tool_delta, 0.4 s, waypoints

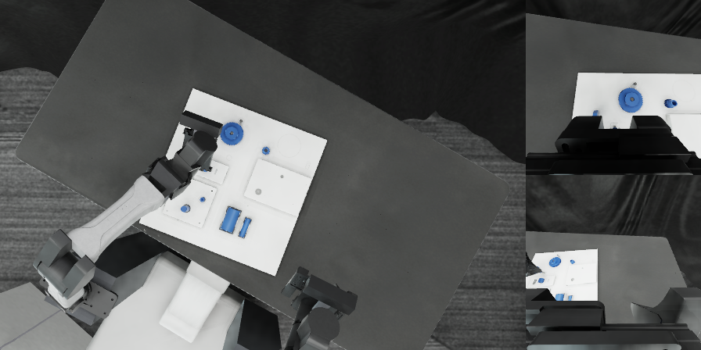R 117 967 -181, 34 67 66, 89 -1 -45, 74. L -144 1149 115, 23 82 53, 93 -4 -36, 11. Camera 1194, 0 100 5, 100 0 0

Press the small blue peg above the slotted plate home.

R500500500 L495499506501498501489
